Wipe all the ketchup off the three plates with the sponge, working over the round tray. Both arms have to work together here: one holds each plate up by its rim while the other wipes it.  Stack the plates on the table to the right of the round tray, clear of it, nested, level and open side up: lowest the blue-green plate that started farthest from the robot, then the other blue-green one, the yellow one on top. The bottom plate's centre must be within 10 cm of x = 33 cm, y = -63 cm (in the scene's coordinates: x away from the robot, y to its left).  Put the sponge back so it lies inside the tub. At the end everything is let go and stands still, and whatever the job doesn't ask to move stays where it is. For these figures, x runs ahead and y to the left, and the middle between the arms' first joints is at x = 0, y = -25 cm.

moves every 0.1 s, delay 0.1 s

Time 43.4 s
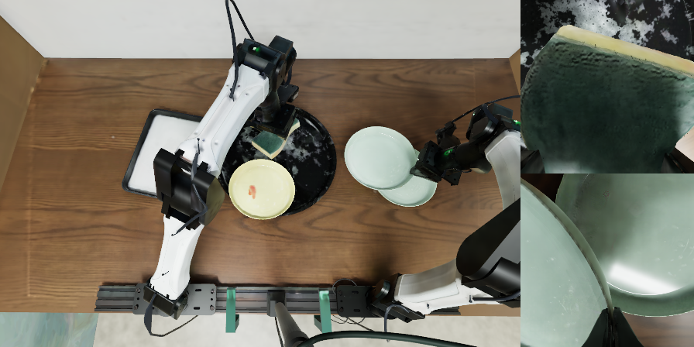C571 R602670308478597511586525455003 L511655330520598494588479456054

R559513489505497505498
R546519492505496504498
R522527497503495504498
R509532501503495503498
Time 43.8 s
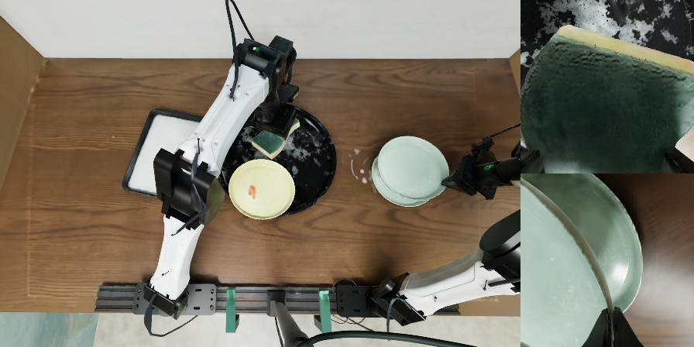C571 R622675303474596512583529452003 L511656330520598494588479456054

R501529502503496503498
R495528497501498504498
R493523494499499505498
R494519494499499505498
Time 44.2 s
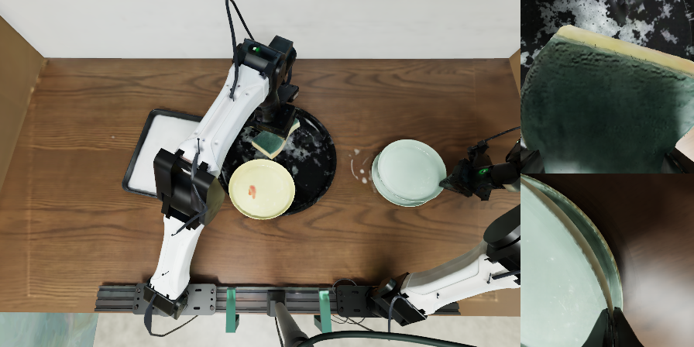C571 R625683305475596515585529456003 L511656330520598494588479456054

R495513495499499504498
R495510496500499504498
R495508495499499504498
R495508495499499504498
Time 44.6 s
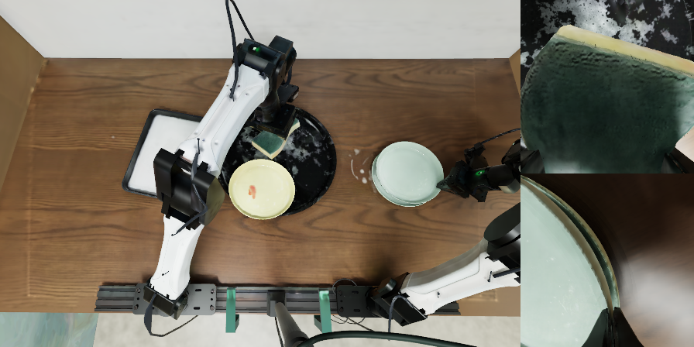C571 R625685304475596514585529456003 L511656330520598494588479456054

R495508495499499504498
R495508495500499504498
R495506496500499504498
R497503498
hold
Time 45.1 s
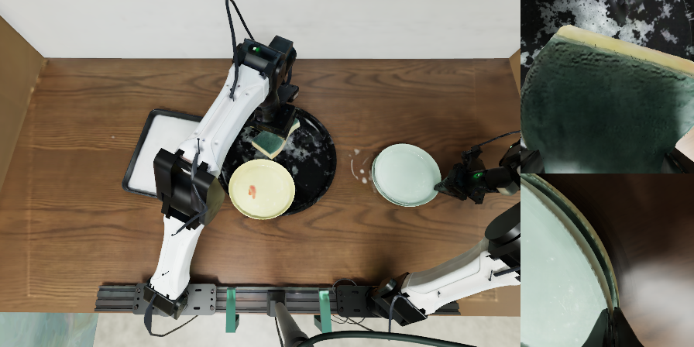C571 R624687303472595514584531456003 L511656330520598494588479456054

hold
hold
hold
hold
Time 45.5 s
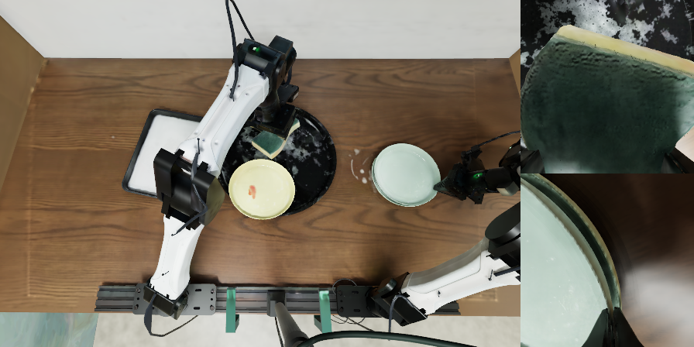C571 R623687304471595514584532457003 L511656330520598494588479456054

R501498499499500500533
R502496499499500500533
R504486499500500499519
R506477500
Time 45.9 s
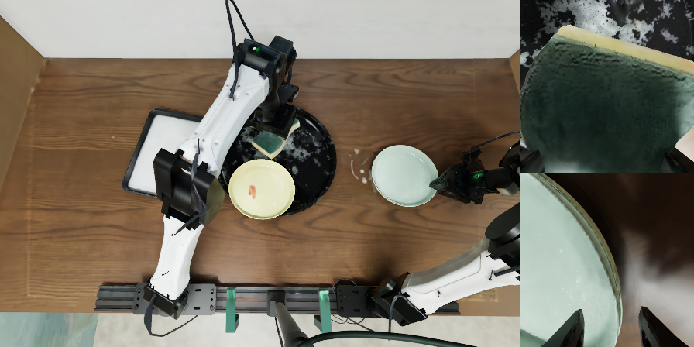C571 R623686303470594513584533456035 L511656330520598494588479456054

R508461502501500497500
R509447505503499495500
R498446506504498494500
R487449507505497493500
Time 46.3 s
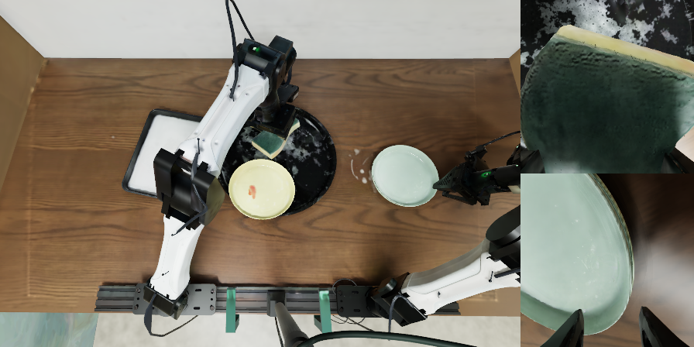C571 R621679300466593509582535455035 L511656330520598494588479456054

R464463507503495495500
R445475508501493496500
R427487504498493499500
R422493501497494500500
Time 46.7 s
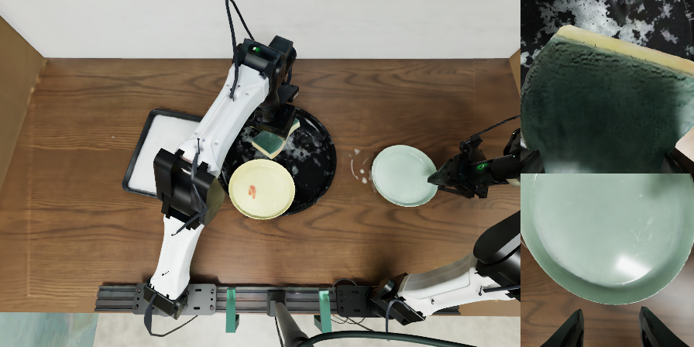C571 R608669301467594508586534462035 L511656330520598494588479456054

R422495502498495500500
R422495502498496499500
R422496502498497500500
R422496502498498500500
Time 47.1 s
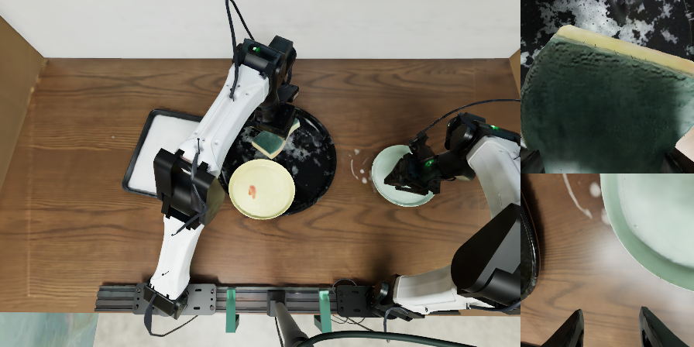C571 R581669301465594500590534472035 L511656330520598494588479456054

R422497502498499500500
R421497501497499500500
R423496500497500501500
R426497501497500501500
